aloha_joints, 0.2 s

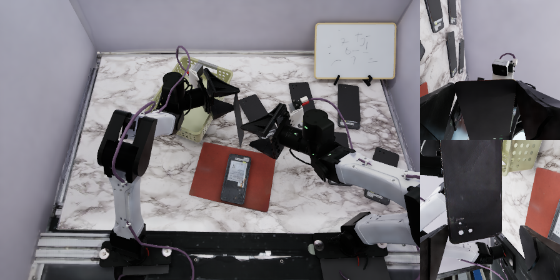R joints 30 74 32 25 -22 74, 279 -37 184, 59 76 -28, -5 -31 -95, 92. L joints -18 118 65 46 54 -86, 411 9 178, 31 -95 -7, 5 -6 100, 75. Camera -155 76 940, 49 0 -87, -3 -100 -2
[-0.322, 2.055, 1.132, 0.811, 0.938, -1.509, 0.81, 0.518, 1.298, 0.558, 0.442, -0.379, 1.298, 1.00]

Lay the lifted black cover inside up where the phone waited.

[-0.310, 2.048, 1.124, 0.943, 0.977, -1.569, 0.66, 0.461, 1.404, 0.528, 0.728, -0.528, 1.398, 1.00]
